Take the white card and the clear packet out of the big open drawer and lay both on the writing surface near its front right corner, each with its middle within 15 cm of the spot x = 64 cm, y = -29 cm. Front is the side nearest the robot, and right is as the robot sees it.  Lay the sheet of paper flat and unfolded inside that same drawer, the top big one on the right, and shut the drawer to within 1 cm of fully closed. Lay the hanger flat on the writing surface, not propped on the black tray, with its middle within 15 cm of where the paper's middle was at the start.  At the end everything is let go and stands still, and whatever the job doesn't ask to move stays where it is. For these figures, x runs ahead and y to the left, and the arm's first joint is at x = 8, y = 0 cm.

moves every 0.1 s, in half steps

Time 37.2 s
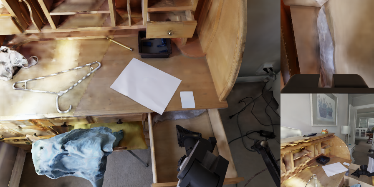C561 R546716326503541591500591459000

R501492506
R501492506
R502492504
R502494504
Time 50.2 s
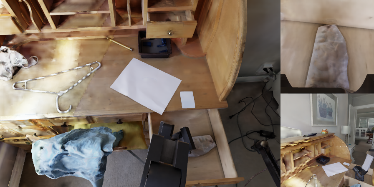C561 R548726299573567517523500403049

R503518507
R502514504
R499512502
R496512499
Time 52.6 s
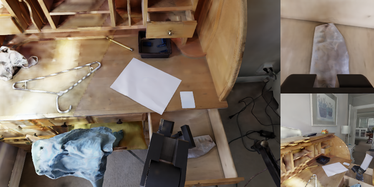C561 R548726298571570510520494402005

R519382525512506494495
R526350536518508488496
R526330546524506487496
R529318550528504485496
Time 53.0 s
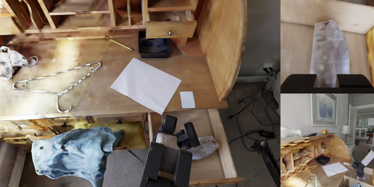C561 R547712296569573505519490402005

R526314546526504484496
R527312538524504483496
R526310536524504483496
R527330534524506483496
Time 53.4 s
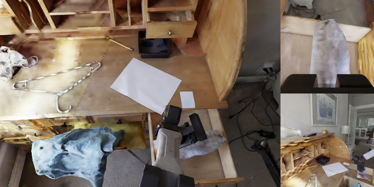C561 R547692297568573506519491402005

R528348532524506483496
R529386528523506482496
R528412522521506481496
R528426520518506481496
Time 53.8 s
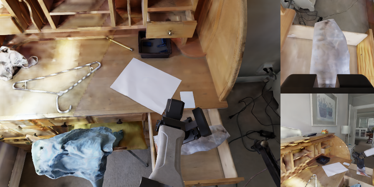C561 R547685298567573508519493402005

R526430518518506481496
R526428518518506481496
R527428517518506481496
R527434517516506482496
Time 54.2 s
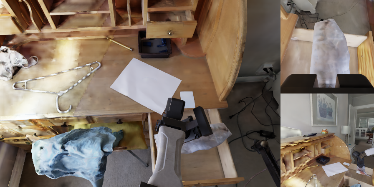C561 R548680300569571511519497402005

R524452512512506484496
R515476503505504489496
R508496496499504494496
R503502495
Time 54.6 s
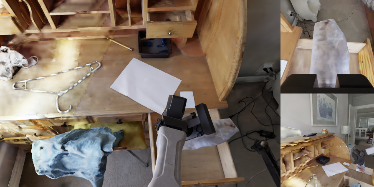C561 R550675301574567512517500401005

hold
R498504499
R498504499
R498504499
R498504499
R498504499
R498504499
R497504500
R497504500
R498502503499486502496
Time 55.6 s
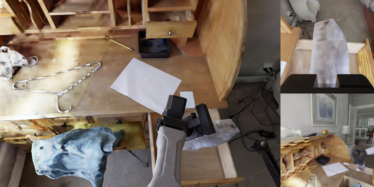C561 R551675301574566512516500401005

R494502508499474502496
R486504510497450500496
R478510497490432500496
R476512493483420500496
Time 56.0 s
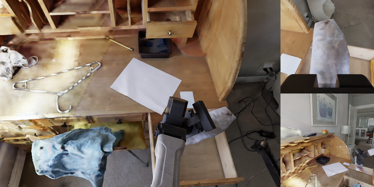C561 R549673307570563532537506407005

R476516493480414498496
R477518498481410499496
R476520503482408497496
R481518513485406497496
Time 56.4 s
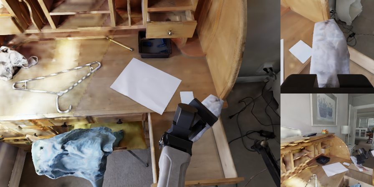C561 R548673309554564554570502428005

R482516522488406496496
R498514538492406497496
R513512558495406497496
R535508586501410496496
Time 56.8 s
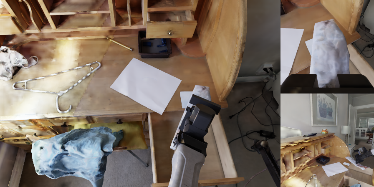C561 R551673315528567569592501462005

R542506596503412495496
R546506604506426495496
R550504606509438494496
R549504608509452494496
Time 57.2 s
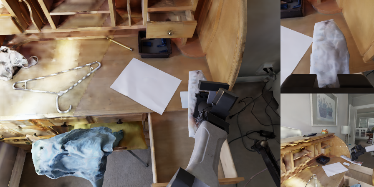C561 R560673332505565576600501493005

R551508607510464497496
R550514602510474497496
R551522595507480497496
R544532583504486498496
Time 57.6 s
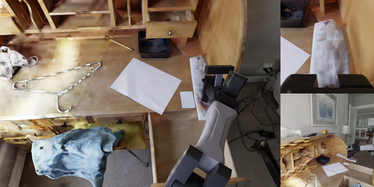C561 R568672350496562579600500505005

R539538577504490498496
R527540558503492500496
R516540546
R506534526
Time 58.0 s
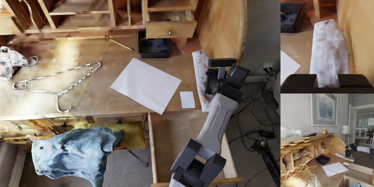C561 R573675359495560580600499507005

R501528513
R497526505
R498526503
R498526503
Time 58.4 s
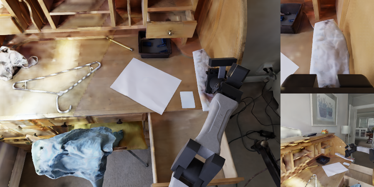C561 R573675360495560580600499507005

R498526503
R497528500
R500522500
R500508500
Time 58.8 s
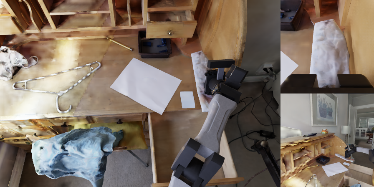C561 R573679360493561579600500509005

hold
R500496500
R500496500
hold
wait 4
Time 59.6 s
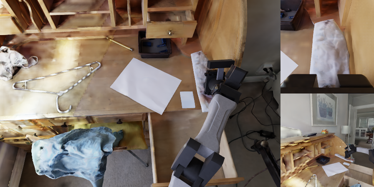C561 R573679360493561579600499509005

hold
R500506500498504499496
R499514502
R500528500497508500496
R499534502496510502496
